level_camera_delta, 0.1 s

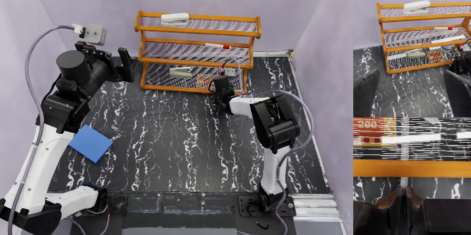R 190 927 663, 10 63 77, 99 -2 -11, 9. L -169 518 513, 35 11 93, 94 -12 -33, 92. Camera 946, -1 86 52, 100 2 0

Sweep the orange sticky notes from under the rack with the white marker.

R480497509501484501491 L500500500500500500500
